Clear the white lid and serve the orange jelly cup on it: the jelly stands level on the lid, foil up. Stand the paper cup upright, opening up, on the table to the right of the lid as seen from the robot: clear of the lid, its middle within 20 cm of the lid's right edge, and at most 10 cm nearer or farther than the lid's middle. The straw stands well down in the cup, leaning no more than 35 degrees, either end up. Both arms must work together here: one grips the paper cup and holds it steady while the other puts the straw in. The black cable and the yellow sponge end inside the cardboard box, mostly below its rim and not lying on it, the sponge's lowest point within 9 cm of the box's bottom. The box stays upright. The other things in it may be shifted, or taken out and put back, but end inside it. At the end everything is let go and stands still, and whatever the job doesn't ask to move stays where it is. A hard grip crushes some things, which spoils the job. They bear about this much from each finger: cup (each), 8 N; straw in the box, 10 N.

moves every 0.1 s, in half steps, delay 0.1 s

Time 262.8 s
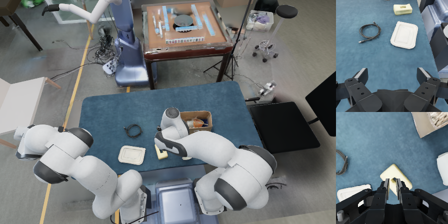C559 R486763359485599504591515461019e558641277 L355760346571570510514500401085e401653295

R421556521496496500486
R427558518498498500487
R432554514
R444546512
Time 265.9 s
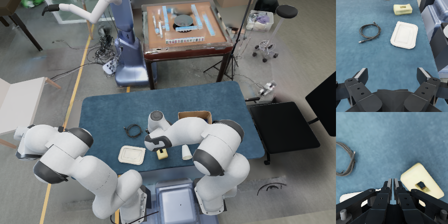C559 R468778362485599503591515462005e543644300 L355760346571570510514500401085e401653295

R506498497
R507500495
R504500496
hold
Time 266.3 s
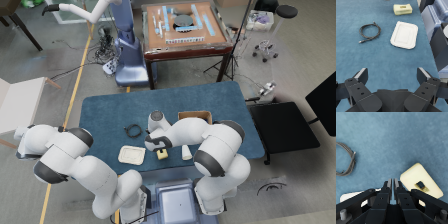C559 R469778362486599503591514462005e544643299 L355760346571570510514500401085e401653295

hold
hold
hold
R513498493496496500540
R526498485494492497540
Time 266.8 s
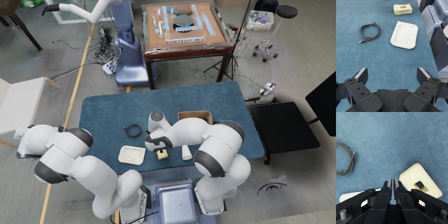C559 R469778361486599503592514462006e544643299 L355760346571570510514500401085e401653295

R550492472490484497540
R569488460486480498540
R563486463486482500540
R571482462486480500540
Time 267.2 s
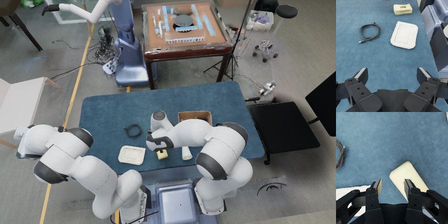C559 R477778357489599496595509470053e547642295 L355760346571570510514500401085e401653295

R573482458486480500532
R580482453484476500521
R558486465488484501509
R560490465488484503500
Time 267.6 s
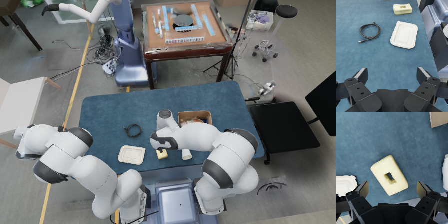C559 R488776351493599489598505481084e552641289 L355760346571570510514500401085e401653295

R565494461486482502500
R571496458484480502500
R580500457484478502500
R583504459486478502500
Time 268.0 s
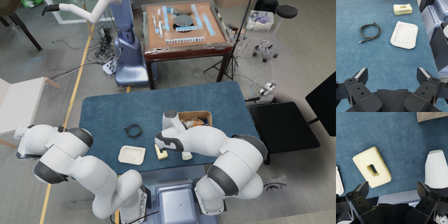C559 R499776346497598481600501491084e556640283 L355760346571570510514500401085e401653295

R573504464488482503500
R574510466488482503500
R578514469488480501500
R567514476490484501500
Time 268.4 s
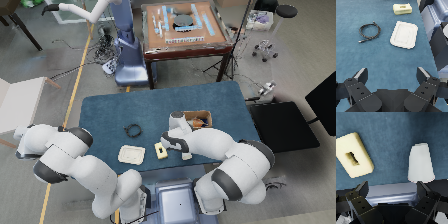C559 R510778340499597474600501501084e559640280 L355760346571570510514500401085e401653295

R567514482492484499500
R560514485494486499500
R554512488494486499500
R548508489496488500500
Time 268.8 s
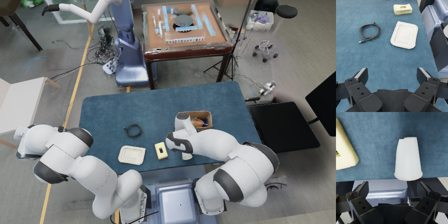C559 R519781336502595470600500508084e561640278 L355760346571570510514500401085e401653295

R537504494496490502500
R531502496498492502500
R528502499498492502500
R526502499498494502500
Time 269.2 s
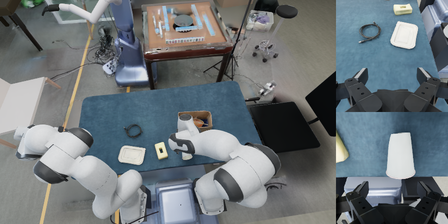C559 R523782334504595468599500511084e561640278 L355760346571570510514500401085e401653295

R526502499498494500500
R526500499498494500500
R526500499498494502500
R522500503
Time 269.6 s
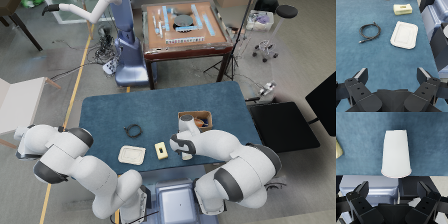C559 R526783333505594467599499513084e561640278 L355760346571570510514500401085e401653295

R516498504
R511496505
R509496507
R509496507
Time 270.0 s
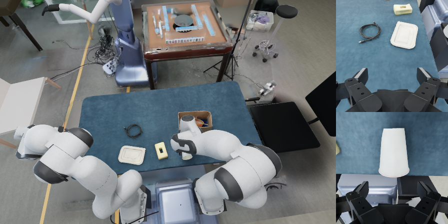C559 R527783333505594467599500514084e561640278 L355760346571570510514500401085e401653295

R509496507
R507496505
R506496503
hold
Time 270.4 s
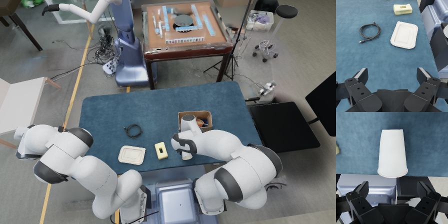C559 R528783334504594467599500515084e562640277 L355760346571570510514500401085e401653295

hold
hold
hold
hold
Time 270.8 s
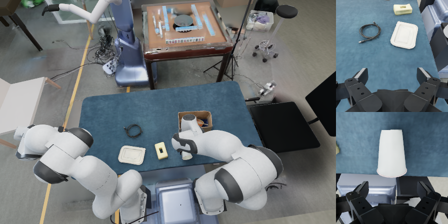C559 R528783334504594467599501515084e562640277 L355760346571570510514500401085e401653295

R498514496
R497528494
R497546492498500498500
R495562491
R491574491
R489580491
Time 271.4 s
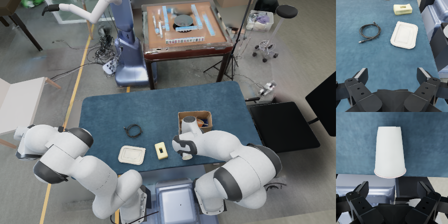C559 R529787332505594468599500515084e560640280 L355760346571570510514500401085e401653295

R485578490
R483572492494500501500
R481564494
R480556496
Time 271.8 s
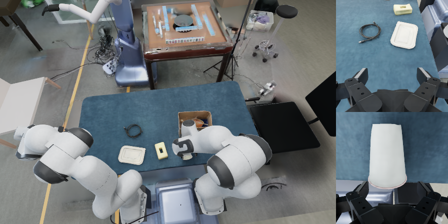C559 R531796330507594467598498517084e556640289 L355760346571570510514500401085e401653295

R478544499498504504500
R476538501498506504500
R475536503500506504500
R475536503
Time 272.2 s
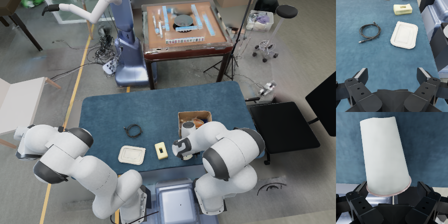C559 R531800329507594466599499517084e553641295 L355760346571570510514500401085e401653295

R477532503
R478532501
R478534499
R478534501
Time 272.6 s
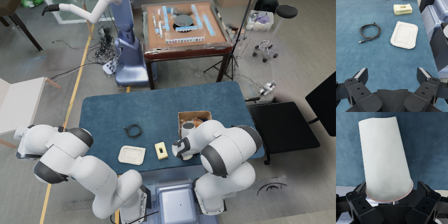C559 R530802329507594466599499517084e552642298 L355760346571570510514500401085e401653295

R480530502
R480526502
R479522504
R479520506
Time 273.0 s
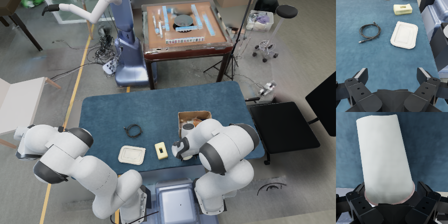C559 R530803329507594466599499517084e551642299 L355760346571570510514500401085e401653295

R479518506
R479518506
R481518504
R488516501
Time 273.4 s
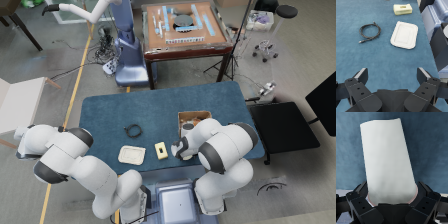C559 R528804330505594467599500516084e550643301 L355760346571570510514500401085e401653295

R496512500
R500506498
R500500500
hold
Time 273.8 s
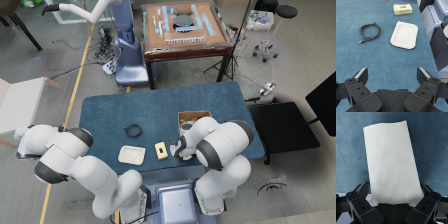C559 R528805329505594466599500515084e548643303 L355760346571570510514500401085e401653295

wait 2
R502500500500496500500
hold
R504500502500492500500
R504500502500488500500
R505500505500486498500
R507500505502486498500
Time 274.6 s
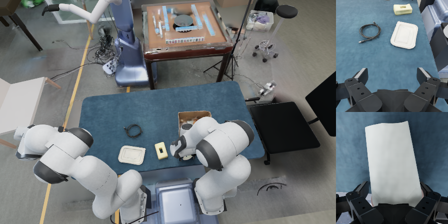C559 R527805330505594466598501518084e548643303 L355760346571570510514500401085e401653295

R509500505502486498500
R511500505502484496500
R513500508502484496500
R513500508502484496500
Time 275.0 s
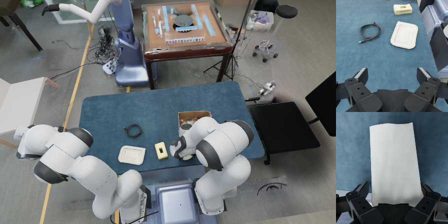C559 R527805330507594466597501523084e548643303 L355760346571570510514500401085e401653295

R513500508502484496500
R513500508502486496500
R511500507502488496500
R511500505502492498500
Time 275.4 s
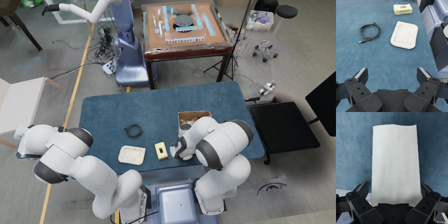C559 R528805330508594467596501528084e548644303 L355760346571570510514500401085e401653295

R511500505502492498500
R511498505502494498500
R511498505502494496500
R509498505
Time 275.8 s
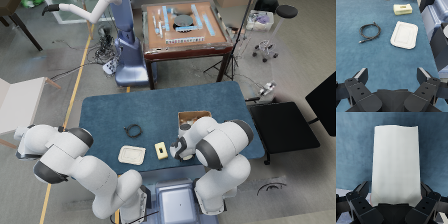C559 R528805330509594467595501530084e548644304 L355760346571570510514500401085e401653295

R510498503
R508498503
R506498503
R504498500
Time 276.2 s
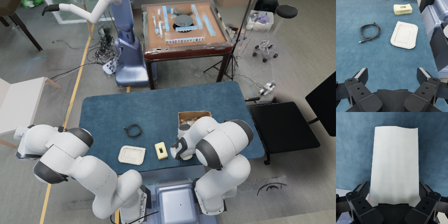C559 R529806331511594468595500532084e548644304 L355760346571570510514500401085e401653295

hold
hold
hold
R502498498500500500487
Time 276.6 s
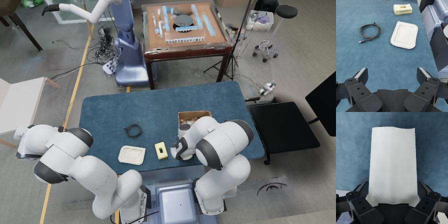C559 R529806331511594468595499531084e548644304 L355760346571570510514500401085e401653295

R500498498500500500487
R500498498500500500488
hold
hold
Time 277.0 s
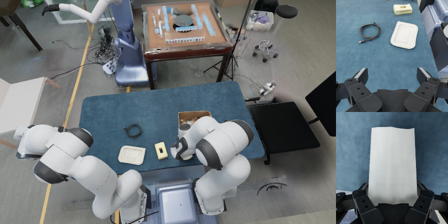C559 R529805331511594468595499531071e549643303 L355760346571570510514500401085e401653295

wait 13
R500490500
R500484502
R500474502
R500468504
R500466504
R501464506
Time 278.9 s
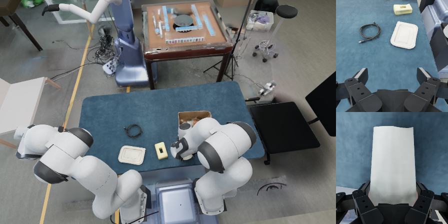C559 R529802331511594468595499531071e550642300 L355760346571570510514500401085e401653295

R502474504
R504484502
R504492500
R504498498
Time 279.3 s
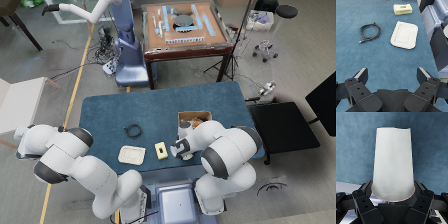C559 R528799332511594469595500531071e552641296 L355760346571570510514500401085e401653295

hold
hold
hold
hold
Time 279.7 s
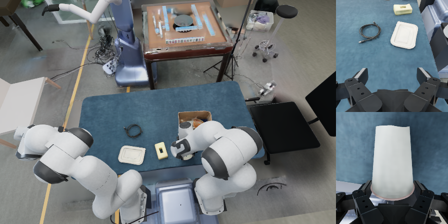C559 R529799331511594468595499531071e553641295 L355760346571570510514500401085e401653295

hold
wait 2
R498498504500500502510
R498498504500500502510
R498498504500500502509
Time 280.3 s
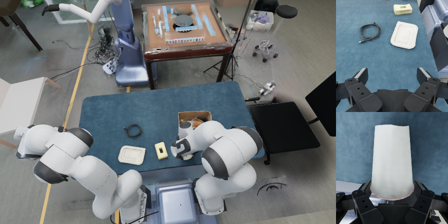C559 R529799331511594468595499531081e553641295 L355760346571570510514500401085e401653295

hold
hold
hold
hold
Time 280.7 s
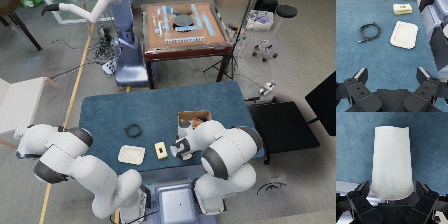C559 R529799332511594468595499531081e553641295 L355760346571570510514500401085e401653295

hold
hold
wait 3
R498506498
R498512496
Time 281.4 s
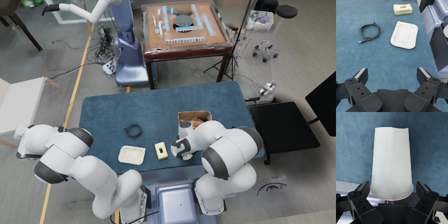C559 R529799332511594468595500531081e553641296 L355760346571570510514500401085e401653295

R498520496
R498526496
R499528494
R499534494
R496536496
R496536496
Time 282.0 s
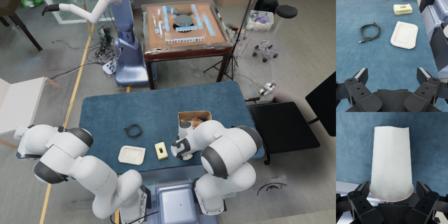C559 R529800332511594468595500531081e552642297 L355760346571570510514500401085e401653295

R496534496
R496532496
R496530496
R494528497
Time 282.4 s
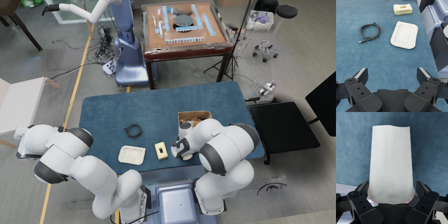C559 R530802331511594468595500531081e551642299 L355760346571570510514500401085e401653295

R494524497
R494522499
R494520499
R494520499500502500487
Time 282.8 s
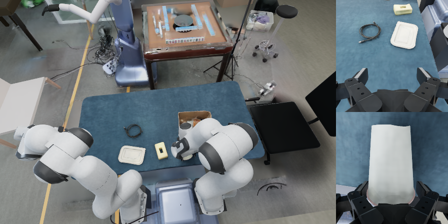C559 R530803331511594468595500531081e550643301 L355760346571570510514500401085e401653295

R494518497500502500487
R494514497500500500488
R494508499
R494502499
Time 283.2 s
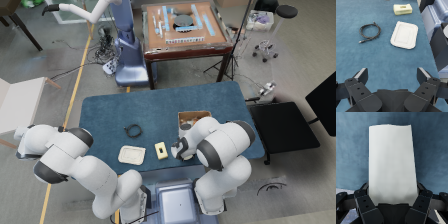C559 R530805331510594468595500530068e549643303 L355760346571570510514500401085e401653295

R494498501
R494498501
R494498501
R496498502
R496498502
hold
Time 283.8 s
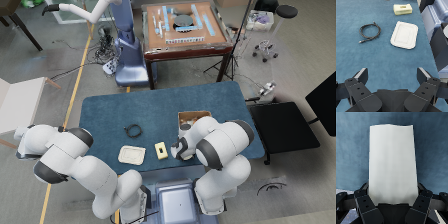C559 R529805331510594468595500531068e549643303 L355760346571570510514500401085e401653295

hold
R502498498
R504498498
R504498498
R504498498
R504498498
R504498498
R504498498
R504498498
R504498498
R504498498
R504498498
R504498498
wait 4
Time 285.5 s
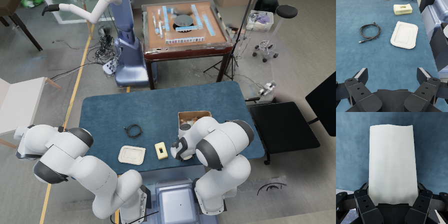C559 R529805331510594468595500531068e549643303 L355760346571570510514500401085e401653295

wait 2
R500492500
R500484502
R500476504
R499470506
R499474506
R499482506
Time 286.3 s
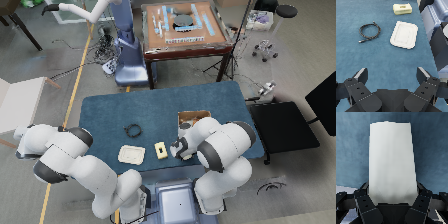C559 R529803331510594467595500530068e550643301 L355760346571570510514500401085e401653295

R502490504
R502494500
R504498500
hold
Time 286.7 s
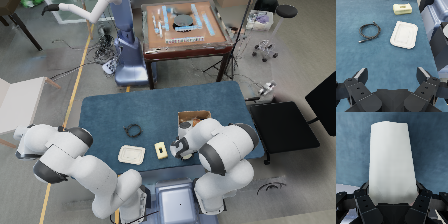C559 R529802331510594468595500530068e551642299 L355760346571570510514500401085e401653295

hold
hold
hold
hold
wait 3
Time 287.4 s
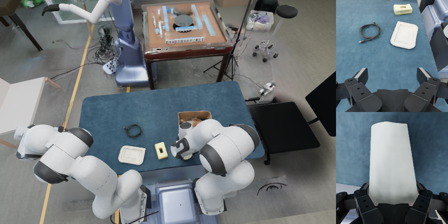C559 R529801331510594468595500531068e551642298 L355760346571570510514500401085e401653295

hold
hold
hold
hold
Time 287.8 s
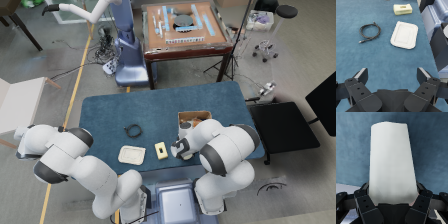C559 R529801331510594468595500531068e551642298 L355760346571570510514500401085e401653295

R498498502
R498494504
R497490506504500500500
R495486509
R494482513508500503500
R492480513508500503500
R494480515510500503500
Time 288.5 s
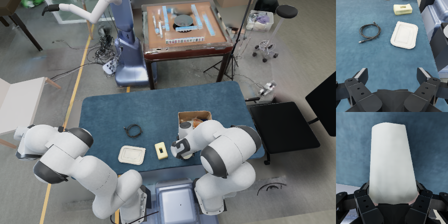C559 R528799333509595471595500531068e553641295 L355760346571570510514500401085e401653295

R494480515510500503500
R494480517510500503500
R492480517510500503500
R492482519510500503500
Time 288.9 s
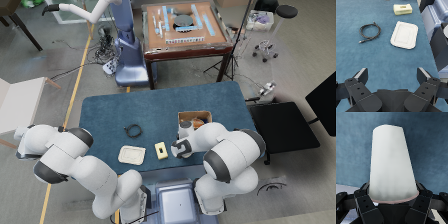C559 R527797336508596475595500531068e554641292 L355760346571570510514500401085e401653295

R491484521510500503500
R492486519510500503500
R492488519510500503500
R494492513508500503500
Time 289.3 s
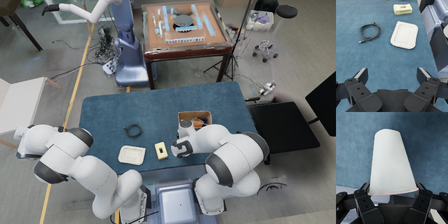C559 R526794339507597479595500530068e556640289 L355760346571570510514500401085e401653295

R494494513508500503500
R492496515508500503500
R495498511506500503500
R495500509
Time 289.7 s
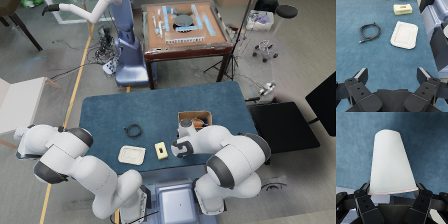C559 R526793340506598480595500530068e556640288 L355760346571570510514500401085e401653295

R495502507
R495502507
R495502507
R495502505
